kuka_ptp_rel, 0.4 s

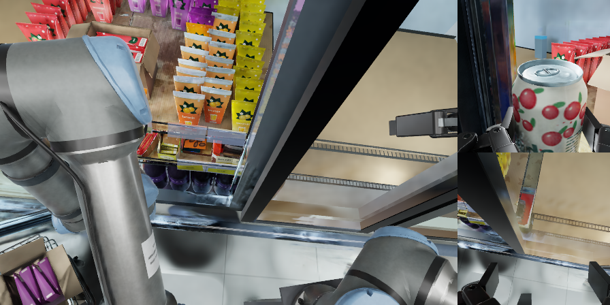R joints -51 -34 -115 -100 72 36, 262 -314 675, 47 -3 -88, -2 -100 2, 87. L joints -84 -141 -134 87 119 -5, 539 301 373, 81 57 -12, 58 -82 1, 65. Camera 76 35 1007, 44 -16 -88, -14 -98 11

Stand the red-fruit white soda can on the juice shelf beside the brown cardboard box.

L: PTP_REL {A1 0.46, A2 -2.75, A3 12.86, A4 -6.62, A5 2.79, A6 1.65}
L: GRIP(24.8)
